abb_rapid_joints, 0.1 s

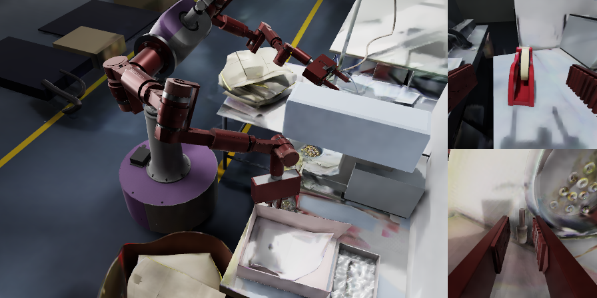R joints 50 58 -31 -72 98 68 -89, 696 -417 16, 8 -11 -99, 80 60 0, 22. L joints 1 52 -25 -105 1 48 -64, 800 250 168, 91 -27 -30, -29 -96 -1, 92. Base. Camera 816 -1210 1058, -27 68 -69, 93 37 0
T_ROB_R: MoveAbsJ [50.0,58.0,-31.2,-72.4,98.2,68.4,-88.7], vmax, fine, tool0;
T_ROB_R: g_MoveTo 21.8;
T_ROB_L: MoveAbsJ [0.9,52.4,-25.3,-105.2,0.7,47.7,-64.2], vmax, fine, tool0;
T_ROB_L: g_MoveTo 91.6;
Set_base [0.0,0.0,0.0];

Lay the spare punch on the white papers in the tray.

T_ROB_R: MoveAbsJ [49.9,58.1,-31.3,-72.3,98.2,68.2,-88.3], vmax, fine, tool0;
T_ROB_R: g_MoveTo 0.0;
T_ROB_L: g_MoveTo 92.0;
